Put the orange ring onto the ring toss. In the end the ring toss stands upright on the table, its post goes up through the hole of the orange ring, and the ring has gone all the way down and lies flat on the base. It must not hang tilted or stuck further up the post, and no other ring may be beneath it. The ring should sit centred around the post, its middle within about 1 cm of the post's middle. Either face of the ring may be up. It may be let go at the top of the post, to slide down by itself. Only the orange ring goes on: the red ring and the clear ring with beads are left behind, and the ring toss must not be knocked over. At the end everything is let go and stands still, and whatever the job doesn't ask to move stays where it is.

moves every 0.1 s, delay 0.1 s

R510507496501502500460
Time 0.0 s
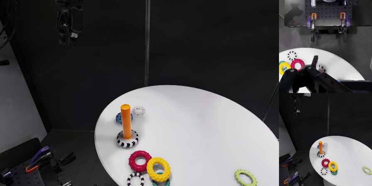C529 R439524369480594473432506573088e375457298

R519514491502504499460
R530522487503506499460
R538527483503507498470
R539528483503507498480
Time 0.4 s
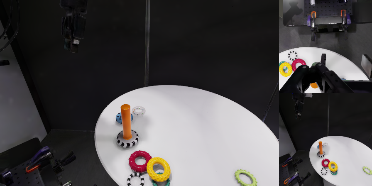C529 R443528367479595476435505576059e376457298

R539529482503507498490
R539529482503507498500
R539529482503506498500
R530521486502504498500
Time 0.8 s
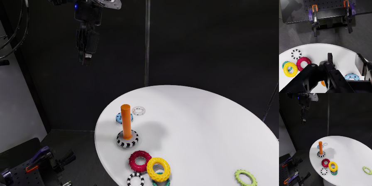C529 R456537362478596481443503582044e379456300

R530522486502504498500
R532523486503505497500
R536527483503506497500
R529522485502504498500
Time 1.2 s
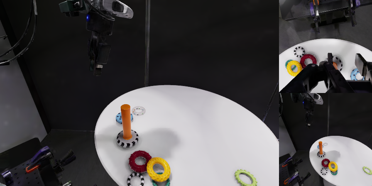C529 R464544359478597485448501586044e382456301

R530523485502504498500
R531525486503505498500
R535528484503506498500
R528523487503505499500
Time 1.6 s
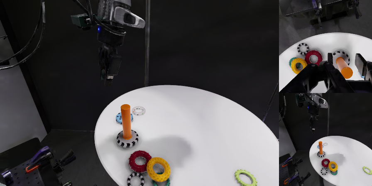C529 R473551355479597489453500588044e386457303

R528524487503505499500
R530526489504505499500
R533529488505506498500
R526524491504505499500
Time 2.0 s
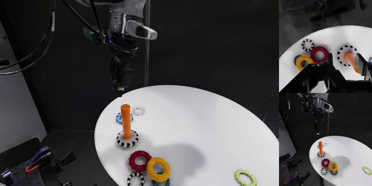C529 R480557351480598491458500591044e391457305

R526526490504506499500
R528527491505506499500
R532530489505507499500
R526524491504505499500
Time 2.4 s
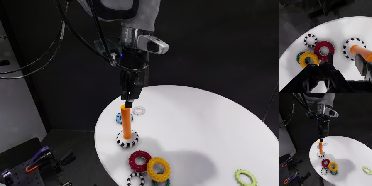C529 R489566347481598496465497593044e397458307

R527527490504505499500
R530528492505506499500
R534531491505507499500
R528525492504505499500
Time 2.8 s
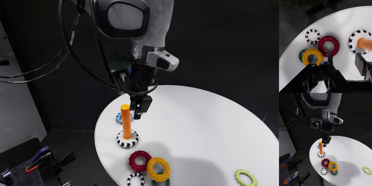C529 R496575344482598500471494595044e403460310

R529527492504505499500
R530529493504506499500
R533533492504507499500
R528527493504505499500
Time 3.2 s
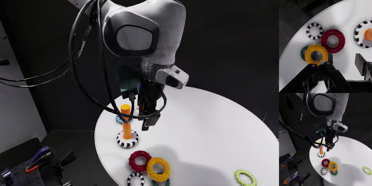C529 R502583341483598504477492597044e409463312

R528531493504505499500
R528534494504506498500
R528536494504506498500
R524530494503505499500
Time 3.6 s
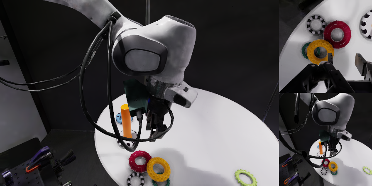C529 R508593339485598508483489598044e416466315

R520528496502503499500
R517525498
R515522500
R513520500
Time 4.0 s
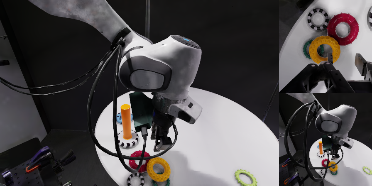C529 R511601337485598509486489598044e422470317

R512516500
R511512501
R510509501
R509509502
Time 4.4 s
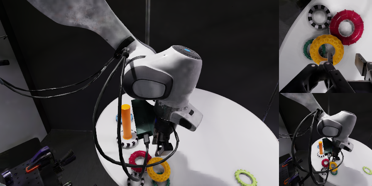C529 R512606337485599509486489598044e425472318

R508509502
R507510503
R507510503
R507507503
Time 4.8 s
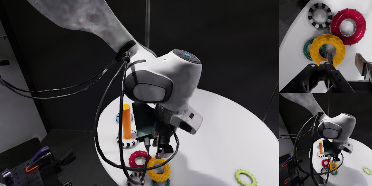C529 R512608337485599509486489598044e426473319

R507504503
R508502503
R508500503
R506500502
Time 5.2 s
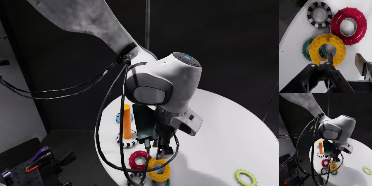C529 R513609337486598510485488598044e427474319

R504501501
R502501500
hold
hold
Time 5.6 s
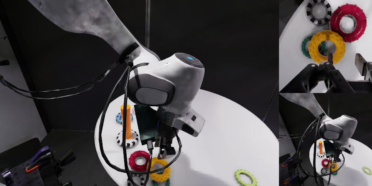C529 R514609337486598511485487598044e428474319

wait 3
R499508502
R500517504500500501500
R499526505
R499530504500499502500
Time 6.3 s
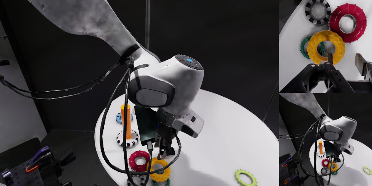C529 R514612338485598511485487598044e429476320

R499528503
R501521501
R501516501
R501511501
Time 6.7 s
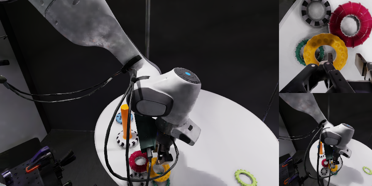C529 R513620339484598511485487598044e433479321

R500510501
R500509501
R500509501
R500510501
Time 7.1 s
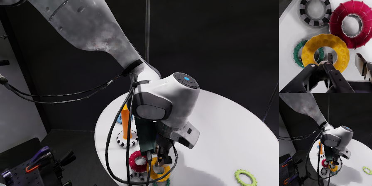C529 R513623340484598511485487598044e434481322

R500507501
R500505500
R500504500
R501502500
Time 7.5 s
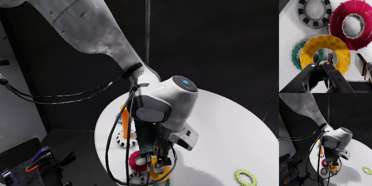C529 R512625340484598511485487598044e435481322

hold
hold
hold
R501501499500500500460
R500501499500500500460
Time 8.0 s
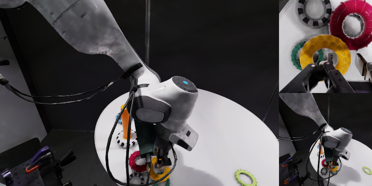C529 R513625340484598511485487598041e435482322

R500501500500500500460
R500500500500500500470
R500500500500500500475
R500500500500500500475
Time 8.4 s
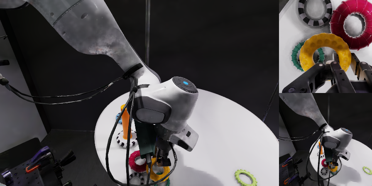C529 R513625340484598511485487598025e435482322

R500500500500500500475
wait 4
R500492500
R500484500
R500468500
R498453499499500500490
R493435499498500499490
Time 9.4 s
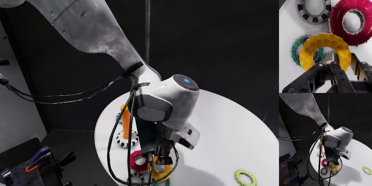C529 R515622341486598512484486598025e433480321

R489423498496501498490
R482417502494501498490
R474417506494502498490
R464424515494502498490
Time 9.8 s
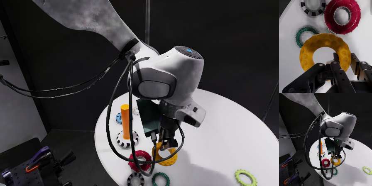C529 R517601343490599510483489598025e424472319

R457431520494502497490
R453446523494502498490
R452458524494502498490
R454469522494502498490
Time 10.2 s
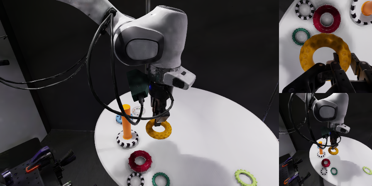C529 R510583353495600507483493598025e412464316

R455478523494502498490
R455483525495502498490
R456486526495502498490
R457489527495502498490
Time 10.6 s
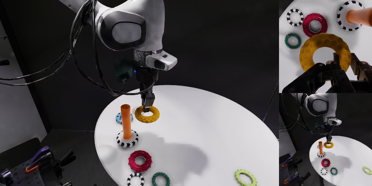C529 R501578363498600504482496598025e404461315

R459492527496502498490
R461494524496502499490
R470496514497502499490
R474497510497502499490
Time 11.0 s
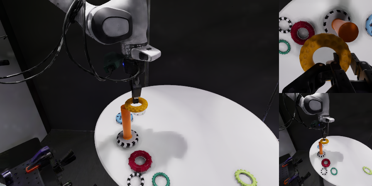C529 R491576374499600502482498598025e400460315

R477498506497502499490
R478498506497502499490
R479498505498502499490
R481497503498502499490
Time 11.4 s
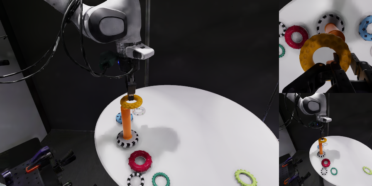C529 R487577379499600502483498598025e399460315

R484497499498502499490
R485497498498502498490
R485498498498502498490
R485498499498502498490
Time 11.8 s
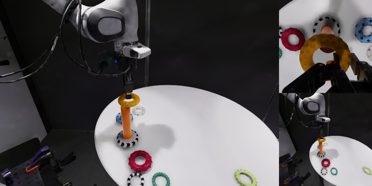C529 R486577381498600502483498598025e399460316

R485498500498501498490
R487498498
R489497496498502498490
R491497493498502498490
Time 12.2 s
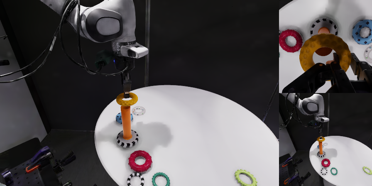C529 R484577383499600502483498598025e399460316

R492497492498502498490
R492497492498502498490
R492497492498502498490
R492497493
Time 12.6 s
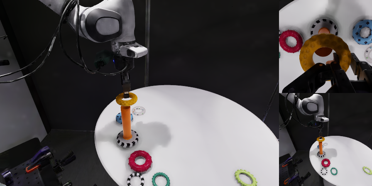C529 R483577383499600501483499599025e398460316

R494498495
R497499496
R500500498
R502501499
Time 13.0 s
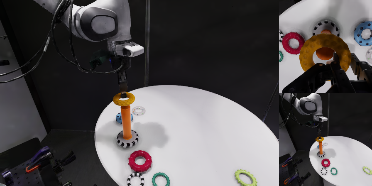C529 R481576382500600500484500599025e396459314

R503501500
R502501501
R502501501
R502501502
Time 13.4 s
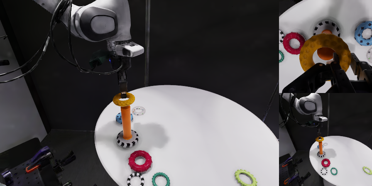C529 R481576381500600500485500599025e396459314

R502501501
R502501501
R502501501
R502501501
R502501501
R502501501
R502501502
R502500502
R502500501
R501499501
hold
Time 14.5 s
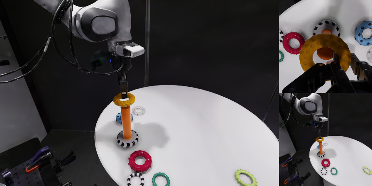C529 R482576381501600500485500599025e396459314

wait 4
R499505500
R499509500
R499512500
R499511500
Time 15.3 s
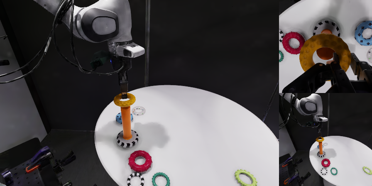C529 R482577381500600499485501599025e397459315

R499511500
R499510500
R499510500
R498509500
